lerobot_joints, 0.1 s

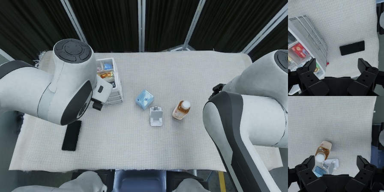R joints 0 -41 -1 -153 0 112 45, 332 -253 319, 1 1 -100, -100 2 -1, 85. L joints -2 -35 -9 -151 9 112 45, 340 228 298, -3 25 -97, -97 23 9, 85. Camera 165 -6 872, 35 2 -94, 7 -100 1
{"right_j1.pos": -0.3, "right_j2.pos": -41.4, "right_j3.pos": -0.9, "right_j4.pos": -152.7, "right_j5.pos": 0.3, "right_j6.pos": 112.1, "right_j7.pos": 45.0, "right_grip.pos": 100, "left_j1.pos": -2.2, "left_j2.pos": -34.9, "left_j3.pos": -9.2, "left_j4.pos": -151.1, "left_j5.pos": 9.5, "left_j6.pos": 111.9, "left_j7.pos": 45.4, "left_grip.pos": 100}

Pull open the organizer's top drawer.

{"right_j1.pos": -0.3, "right_j2.pos": -41.4, "right_j3.pos": -0.9, "right_j4.pos": -152.7, "right_j5.pos": 0.3, "right_j6.pos": 112.1, "right_j7.pos": 45.0, "right_grip.pos": 100, "left_j1.pos": -2.3, "left_j2.pos": -27.1, "left_j3.pos": -16.0, "left_j4.pos": -147.6, "left_j5.pos": 17.0, "left_j6.pos": 108.6, "left_j7.pos": 43.8, "left_grip.pos": 100}
